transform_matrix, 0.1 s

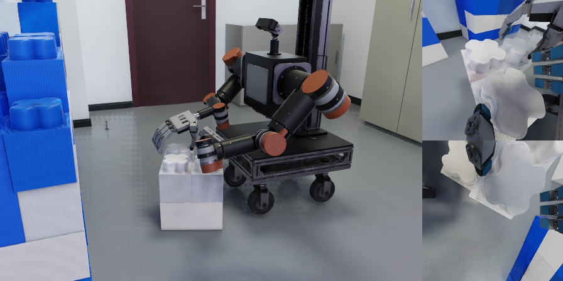R 471 -80 346, -14 -27 -95, -90 44 1, 131, tips -102 -37 149, -157 -192 133, -128 -210 130, -100 -229 128. L 417 140 351, 54 -19 -82, -11 -98 15, 125, tips -104 41 146, -146 189 136, -116 204 136, -83 215 135. Camera 943 1677 1041, -32 -88 -34, -94 34 0
right matrix: -0.412 -0.900 -0.143 0.471 -0.858 0.436 -0.272 -0.080 0.307 0.010 -0.952 0.346; gripper: 0.131; thumb: -0.102 -0.037 0.149; index: -0.157 -0.192 0.133; middle: -0.128 -0.210 0.130; ring: -0.100 -0.229 0.128
left matrix: 0.835 -0.114 0.539 0.417 -0.011 -0.982 -0.191 0.140 0.551 0.153 -0.820 0.351; gripper: 0.125; thumb: -0.104 0.041 0.146; index: -0.146 0.189 0.136; middle: -0.116 0.204 0.136; ring: -0.083 0.215 0.135

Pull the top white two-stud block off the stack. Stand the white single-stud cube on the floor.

right matrix: -0.412 -0.900 -0.142 0.471 -0.857 0.436 -0.277 -0.081 0.311 0.008 -0.950 0.329; gripper: 0.132; index: -0.157 -0.191 0.133; middle: -0.129 -0.210 0.130; ring: -0.100 -0.228 0.128
left matrix: 0.837 -0.112 0.536 0.416 -0.010 -0.982 -0.189 0.141 0.547 0.153 -0.823 0.335; gripper: 0.126; thumb: -0.104 0.040 0.146; middle: -0.115 0.203 0.136
